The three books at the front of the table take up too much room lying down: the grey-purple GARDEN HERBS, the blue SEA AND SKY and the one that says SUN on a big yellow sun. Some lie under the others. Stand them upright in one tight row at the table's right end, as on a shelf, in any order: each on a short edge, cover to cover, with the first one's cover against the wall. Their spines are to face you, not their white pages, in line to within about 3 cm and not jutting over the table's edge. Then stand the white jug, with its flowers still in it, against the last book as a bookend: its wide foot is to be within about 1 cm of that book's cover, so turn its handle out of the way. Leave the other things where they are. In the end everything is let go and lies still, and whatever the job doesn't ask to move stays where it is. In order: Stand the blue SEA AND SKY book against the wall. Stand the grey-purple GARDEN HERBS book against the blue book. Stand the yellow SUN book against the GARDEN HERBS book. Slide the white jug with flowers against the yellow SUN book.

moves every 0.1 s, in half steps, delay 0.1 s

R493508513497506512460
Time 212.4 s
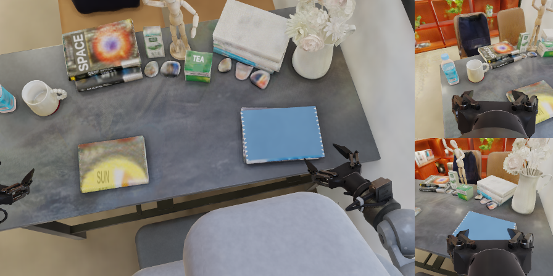C573 R572765324462559571589502546090e617696183 L377763313514560579598502481090e405730177

R486518526493512523460
R480528545490516537460
R472532557490520545477
R471536563489524549489
R466538566486526552500e494582552
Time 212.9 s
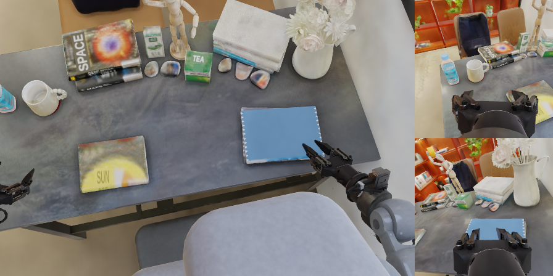C573 R567772333455553572589532532039e616710189 L377763313514560579598502481090e405730177

R468540569486528554500e491578555
R466540566484526552500
R465542570479528548500
R462540575475532546500
R459534579467534536500e470578577
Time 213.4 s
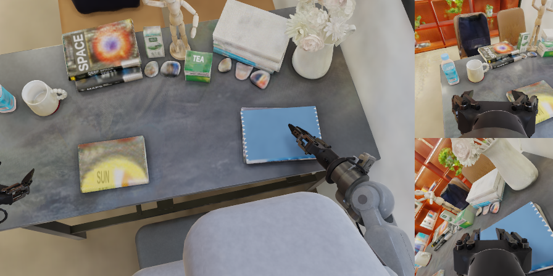C573 R559783349453545576569573500038e610731203 L377763313514560579598502481090e405730177

R455532580461532528500e480570598
R454522576456524514500
R456516576451524507500
R456502576453522499500
R456500574450518495500e456540693
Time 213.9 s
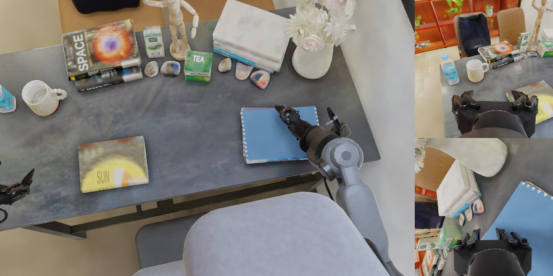C573 R551795365466570562551569449038e600750230 L377763313514560579598502481090e405730177

R459496571456516496500e457518687
R468494569460514495500
R476498550470510495500
R477494540482506498500
R486498517490504500500
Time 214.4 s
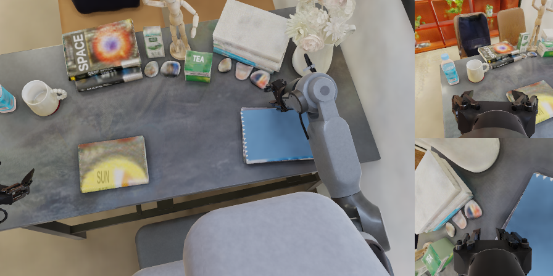C573 R545797377477591536545542421038e589754268 L377763313514560579598502481090e405730177

R492498508
Re507496504
Re508496502
hold
hold
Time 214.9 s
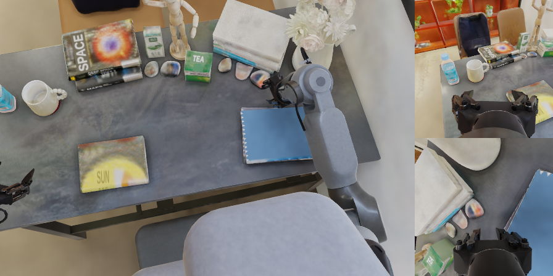C573 R543797378477592533544540419038e588753272 L377763313514560579598502481090e405730177

hold
R502518502
R503536503
R503544497
R499540494
R501524467496498499500
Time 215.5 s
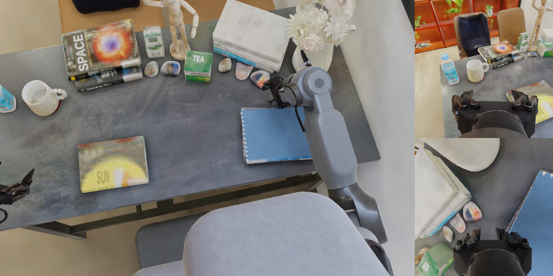C573 R544803380478591534543540419038e588753271 L377763313514560579598502481090e405730177

R508510440494498499500
R513502425494500501500
R520502421494500499500
R519506426494500499500
R515508436494500499500
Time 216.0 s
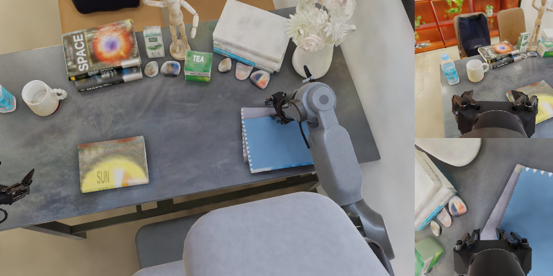C573 R546803366478592531544538419037e592754261 L377763313514560579598502481090e405730177

R512482456504500501500e548484460
R511456470513498505500e562476455
R534462450532494511500
R552480426546494521500
R567508386544494522500
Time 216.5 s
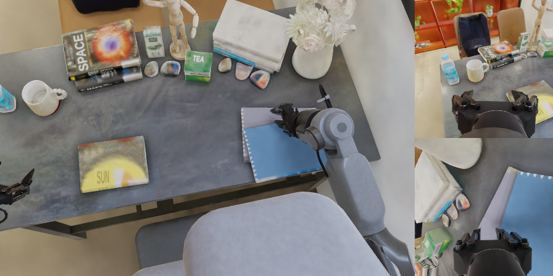C573 R550794358469582547542557429036e603749241 L377763313514560579598502481090e405730177

R571514379546494525500
R571520369545496529500
R573520363546498531500e495376341
R575522343547498537500e508380383
R574520320552494543500e519400424
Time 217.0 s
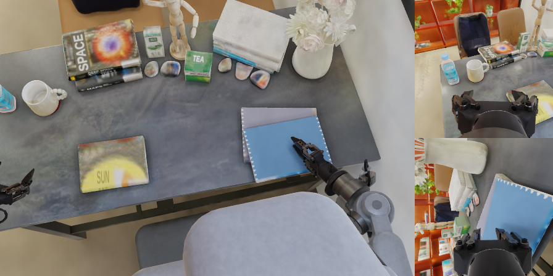C573 R563792337450546574528589464036e605730195 L377763313514560579598502481090e405730177

R564544328551494545500e523454479
R549566339551492547500e524508528
R532576380541492536500e522540558
R515580424529492527500e516560575
R489560483513494513500e508552563
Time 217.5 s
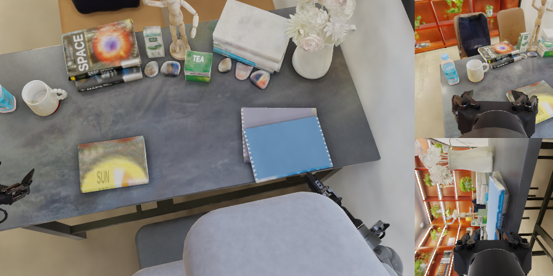C573 R571800314441504581503600497036e608725193 L377763313514560579598502481090e405730177

R469526538
R455492563
R450492565
R455492553e500518527
R464492541e507512524
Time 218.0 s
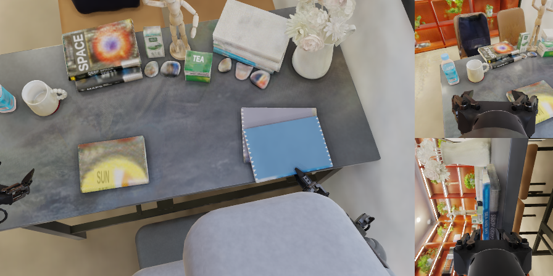C573 R564806322440501580501600500036e607734203 L377763313514560579598502481090e405730177

R479496520
R492496508
hold
hold
R500500500500500500463
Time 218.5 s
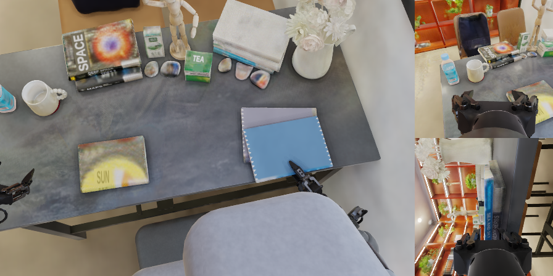C573 R560805326439500580500600500036e608736205 L377763313514560579598502481090e405730177

R500500500500500500463
R500500500500500500476
R500500500500500500486
R500500500500500500486
R500500500500500500486
R504470501
R508440502
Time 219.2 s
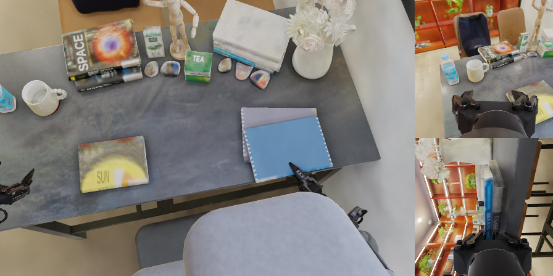C573 R560805326439501580500600500015e609734204 L377763313514560579598502481090e405730177

R528410511505502479490
R545398520508504457490e548408452
R556404523509504445490e545404455
R555420521507504442490
R558438524510504441490
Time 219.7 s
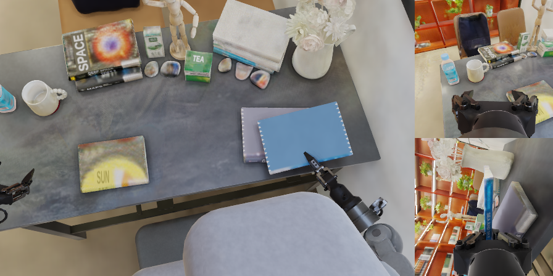C573 R570788330446519582533594500015e616718195 L377763313514560579598502481090e405730177

R559448528510504441490
R562462533508506440490
R564468535510506441490
R564474535510504441490
R565478538508504440490
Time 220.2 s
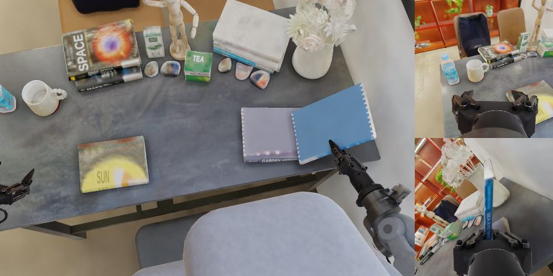C573 R588781337468540586579562501015e621706192 L377763313514560579598502481090e405730177

R565480539508504440490
R567484538508506440490
R572492537507506444490
R564490541510502447490
R566508536508502467490
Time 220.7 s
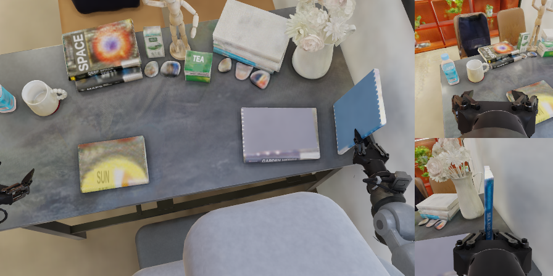C573 R608780346497546589599511498015e625705196 L377763313514560579598502481090e405730177

R564526527503502486490
R549526519504500493490
R531520515
R512508511
R507502506
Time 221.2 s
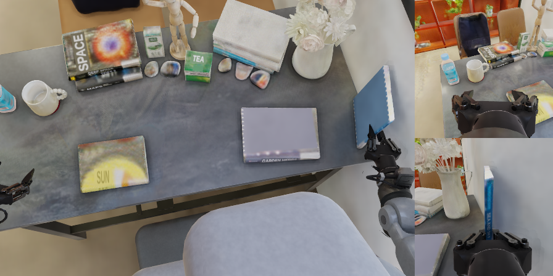C573 R619786350502543590600500498015e627708201 L377763313514560579598502481090e405730177

hold
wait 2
R502500500498500500514
R502500500498500500513
R502498500500500500511
hold
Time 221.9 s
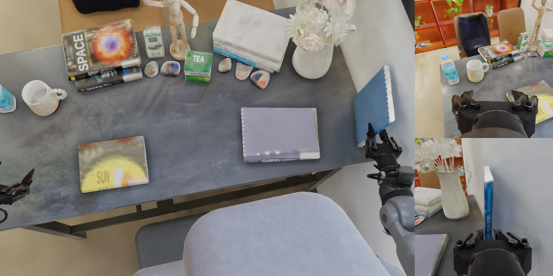C573 R620786351502543590600500498025e627708202 L377763313514560579598502481090e405730177

hold
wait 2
R499500469
R497498440
R489502413499500504500
R479502403501500506500
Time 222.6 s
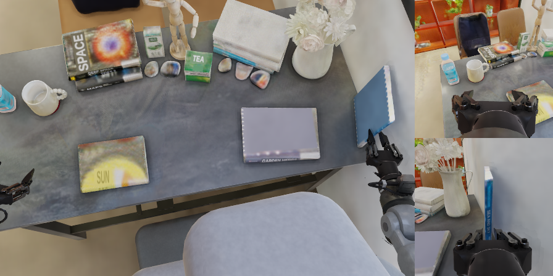C573 R619785344501543590600500498027e625705197 L377763313514560579598502481090e405730177

R429506426500498525500
R380512452498496543500
R360508501494500552500
R362510536489504557500
R364502573487506558500
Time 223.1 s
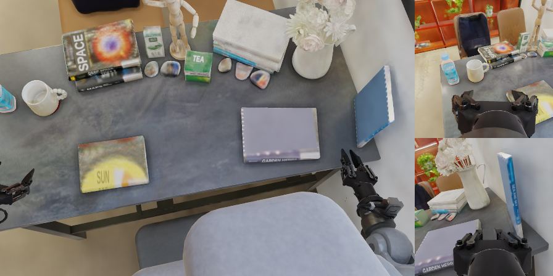C573 R595788333487544589595532498027e619705189 L377763313514560579598502481090e405730177

R372504592481506557500
R380496604480510553500
R388496606476512550500
R399500602469518544500
R418504598463524537500e428626617
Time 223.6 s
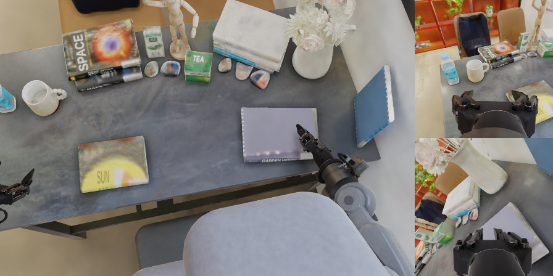C573 R566793352473556579567569474027e614730208 L377763313514560579598502481090e405730177

R428502590461526528500e418614633
R441502587458528523500
R449504581455528518500
R457504578452528514500
R461502571457526511500
